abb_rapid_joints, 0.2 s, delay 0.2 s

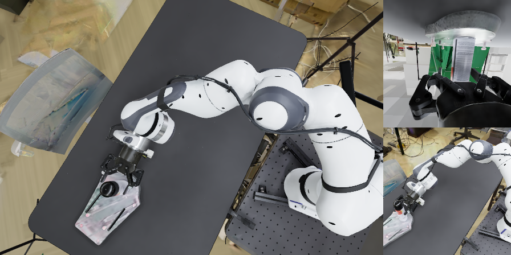R joints -22 67 45 -94 58 127 -142, 597 390 108, -8 99 -14, -100 -9 -3, 87. Camera 382 203 973, 11 -17 -98, -84 -55 0
MoveAbsJ [-22.4,66.6,45.0,-94.3,57.9,126.9,-142.2], vmax, fine, tool0;
g_MoveTo 87.2;

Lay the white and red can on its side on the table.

MoveAbsJ [-22.4,64.3,44.3,-96.4,57.6,127.6,-139.8], vmax, fine, tool0;
g_MoveTo 83.6;
